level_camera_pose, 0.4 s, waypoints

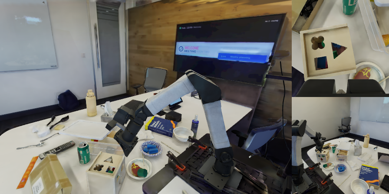R -69 487 532, -43 89 15, 36 2 93, 0. Camera 678, 1 34 94, 100 -4 0
R483622383457589515536502593000

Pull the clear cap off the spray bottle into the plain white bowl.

R497614397457587526553500585000
